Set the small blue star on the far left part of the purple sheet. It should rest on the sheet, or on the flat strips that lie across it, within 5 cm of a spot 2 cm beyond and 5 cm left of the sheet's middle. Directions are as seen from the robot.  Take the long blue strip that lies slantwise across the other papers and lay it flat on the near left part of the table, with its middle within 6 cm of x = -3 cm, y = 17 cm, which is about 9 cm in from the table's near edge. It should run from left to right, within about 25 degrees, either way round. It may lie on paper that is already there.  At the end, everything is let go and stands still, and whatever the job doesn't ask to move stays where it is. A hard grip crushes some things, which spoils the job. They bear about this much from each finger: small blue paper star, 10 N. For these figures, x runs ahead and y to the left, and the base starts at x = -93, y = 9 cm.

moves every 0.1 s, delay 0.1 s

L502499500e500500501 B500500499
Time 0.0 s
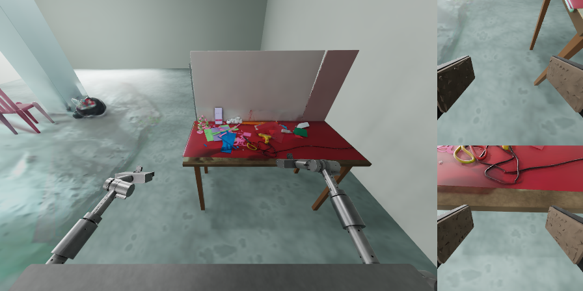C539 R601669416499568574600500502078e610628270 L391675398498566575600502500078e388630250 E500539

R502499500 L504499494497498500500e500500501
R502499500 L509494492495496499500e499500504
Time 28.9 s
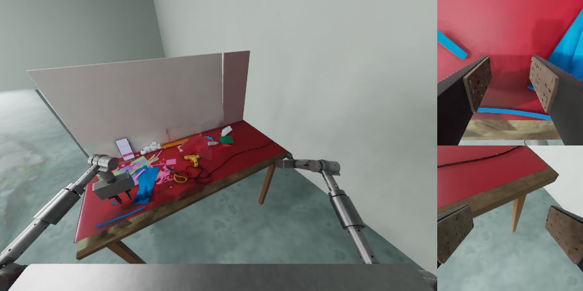C539 R600669412500568574600500500078e605628265 L372686361500600501588499548040e361621270 E500539

L502508500
L501506500
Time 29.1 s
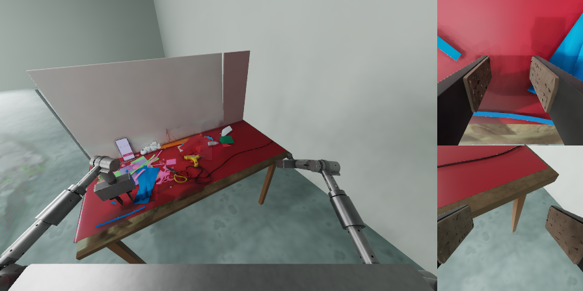C539 R600669412500568574600500500078e605628265 L373688361500600501588499548040e362621270 E500539

L501504500
L505502500
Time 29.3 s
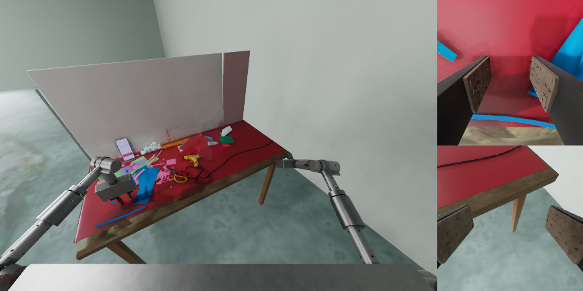C539 R600669412500568574600500500078e605628265 L373688361500600501588499548040e362621270 E500539

L509501500
L511500500
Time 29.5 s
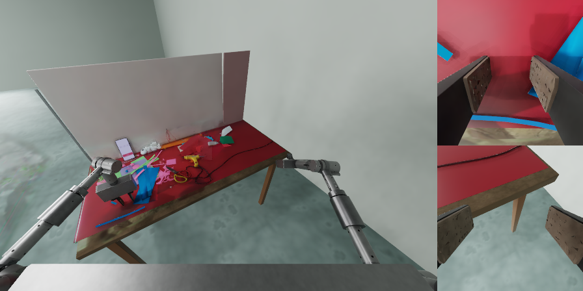C539 R600669412500568574600500500078e605628265 L374689360500600501588500548040e363622270 E500539

L511499501
L512500501
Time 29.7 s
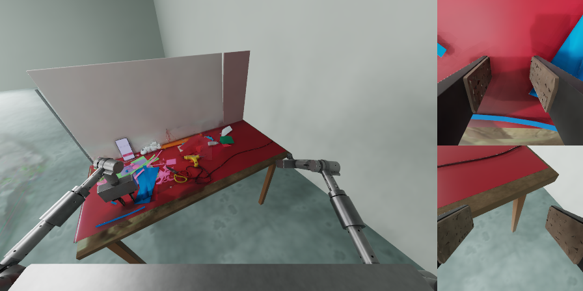C539 R599669412500568574600500500078e605628265 L376689360499600501587500548040e364622270 E500539

L511501501
L509500500
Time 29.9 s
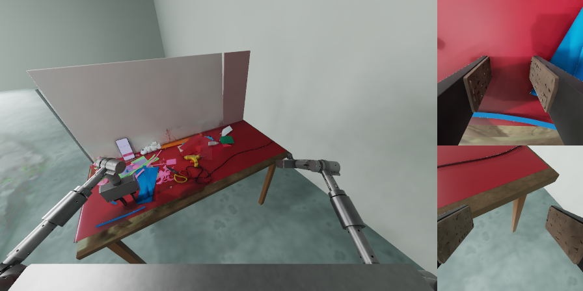C539 R600669412500568574600500500078e605628265 L378689360499600501588500548040e365622270 E500539

L509500500
L504499500
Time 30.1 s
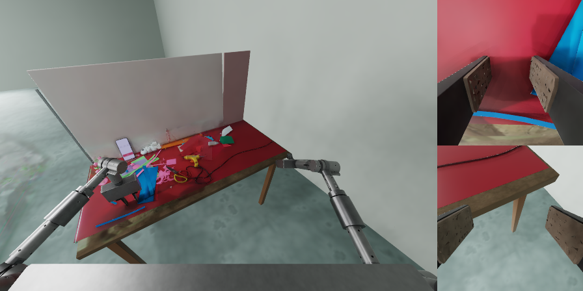C539 R600669412500568574600500500078e605628265 L380689360499600501588500548040e365623270 E500539

L499498500
L494485500
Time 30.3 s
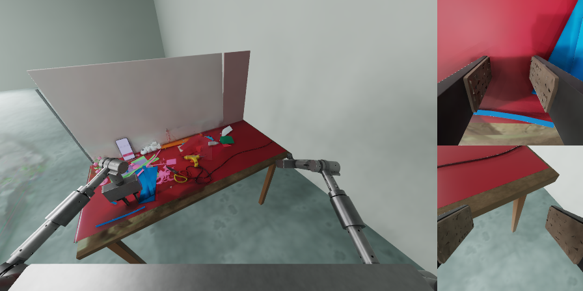C539 R600669412500568574600500500078e605628265 L380689360500600501588500548040e365622271 E500539

L491472500
L491458503
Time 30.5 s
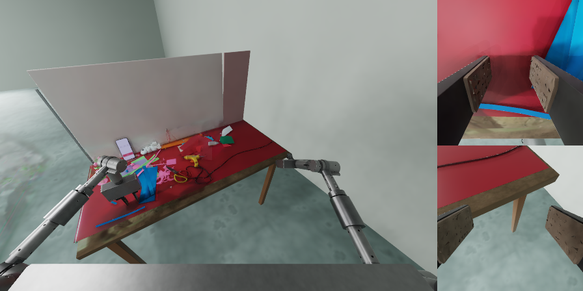C539 R600669412500568574600500500078e605628265 L379683360500600501588500548040e364622271 E500539

L492450504
L495469504
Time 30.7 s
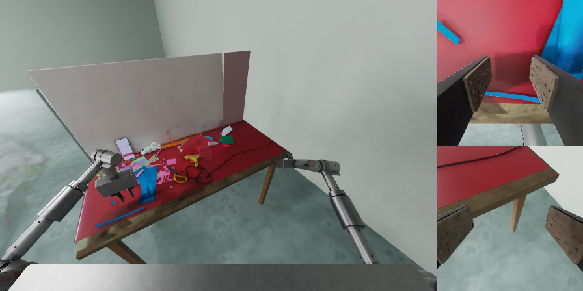C539 R600669412500568574600500500078e605628265 L377673360500600500588500548040e362620274 E500539

L498492502
hold
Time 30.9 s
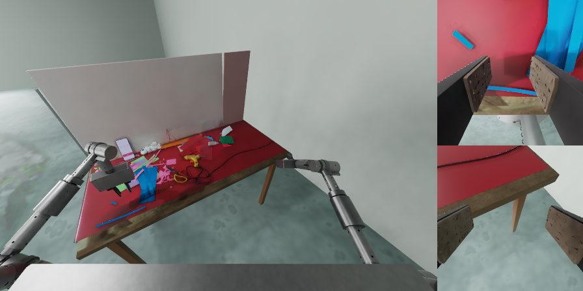C539 R600669412500568574600500500078e605628265 L377670362500600502588499548040e362620275 E500539

hold
hold
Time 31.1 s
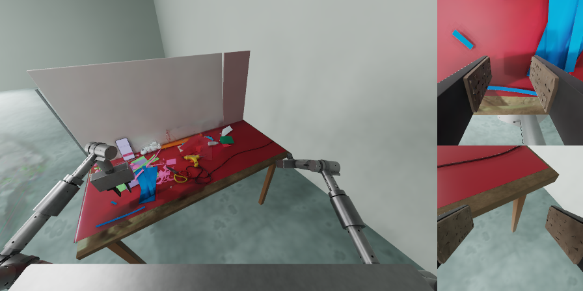C539 R600669412500568574600500500078e605628265 L376670362500600502588499548040e362620275 E500539

hold
hold
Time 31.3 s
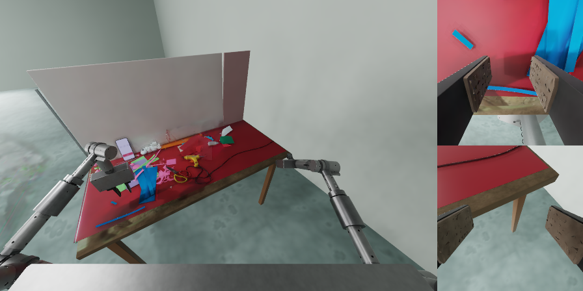C539 R600669412500568574600500500078e605628265 L376670362500600502588500548040e362620275 E500539

hold
hold
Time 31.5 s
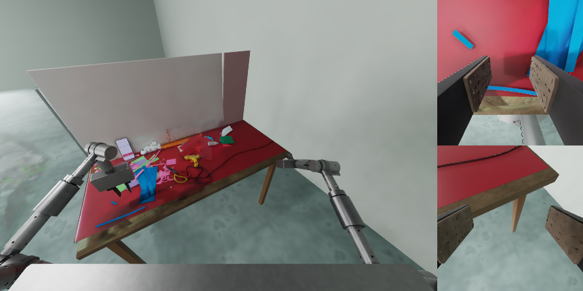C539 R600669412500568574600500500078e605628265 L376670362500600502588500548040e362620275 E500539

hold
hold
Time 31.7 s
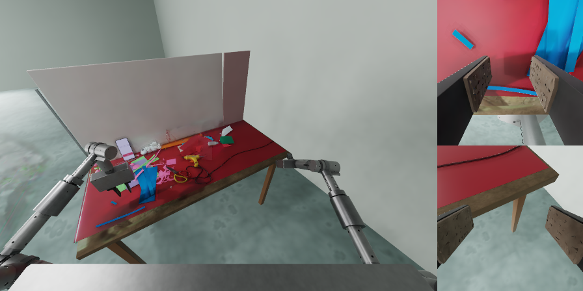C539 R600669412500568574600500500078e605628265 L376670362500600502588500548040e362620275 E500539

hold
hold
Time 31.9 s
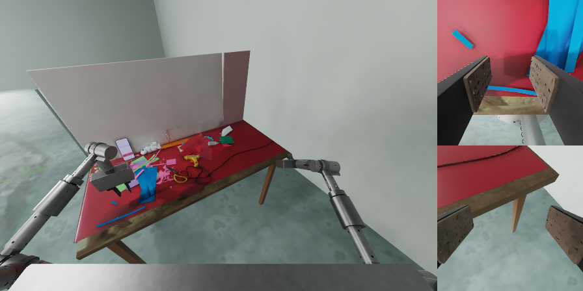C539 R600669412500568574600500500078e605628265 L376670362500600502588500548040e362620275 E500539

hold
hold
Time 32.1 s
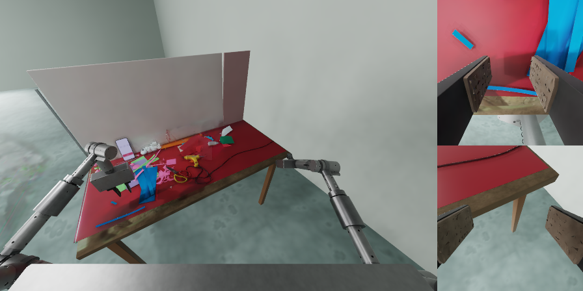C539 R600669412500568574600500500078e605628265 L376670362500600502588500548040e362620275 E500539

done
